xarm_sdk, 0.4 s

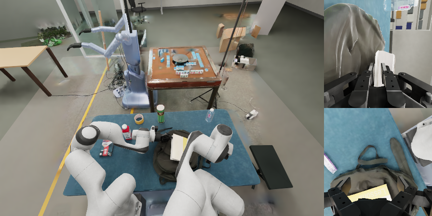R 220 -304 249, 3 -2 -100, -86 50 -4, 85. L 438 -88 84, -2 -96 -30, 1 -30 96, 14. Camera -107 -6 1134, 65 -1 -76, -5 -100 -3
right.set_servo_cartesian([219.7, -303.9, 249.3, -177.9, -0.3, -120.1])
right.set_gripper_position(847)
left.set_servo_cartesian([438.1, -88.1, 83.9, 107.2, 0.8, -0.7])
left.set_gripper_position(136)

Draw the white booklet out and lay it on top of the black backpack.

right.set_servo_cartesian([219.8, -304.0, 249.3, -177.9, -0.4, -120.1])
left.set_servo_cartesian([438.2, -71.7, 79.1, 116.4, 1.0, -0.4])
left.set_gripper_position(137)
